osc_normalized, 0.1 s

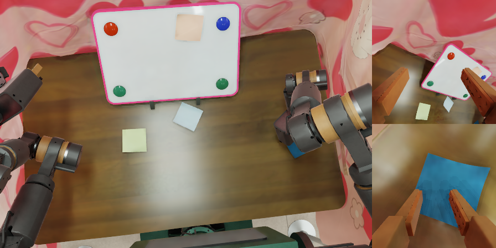R 314 -351 25, -40 -31 -86, -62 78 1, 27. L 480 346 372, 73 -19 -65, 21 -84 49, 53. Camera 199 24 1132, 17 -2 -98, -11 -99 0

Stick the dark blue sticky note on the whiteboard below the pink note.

[0.005, 0.000, -0.007, 0.000, 0.000, 0.000, 0.28, 0.000, 0.000, 0.000, 0.000, 0.000, 0.000, -0.44]
